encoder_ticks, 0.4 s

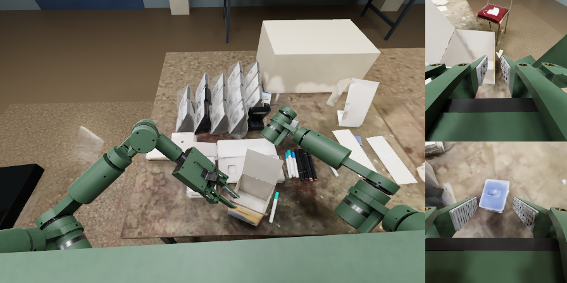R joints 144 -96 34 36 7 -72 -100, 709 -366 30, 44 -32 -84, -59 -81 0, 68. L joints -113 -102 141 -90 -52 86 53, 340 -67 156, -33 -66 -67, -90 44 1, 26. Torso joints 171. Base. Head -2 54. Camera 115 1 789, 59 -2 -81, -5 -100 -1
3684,953,2440,2461,2124,1232,906,68,765,891,3649,1020,1460,3030,2647,26,171,0,0,2048,2025,2666

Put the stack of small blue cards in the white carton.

3689,946,2438,2442,2126,1239,911,70,761,894,3646,1015,1456,3036,2645,26,171,0,0,2048,2027,2665
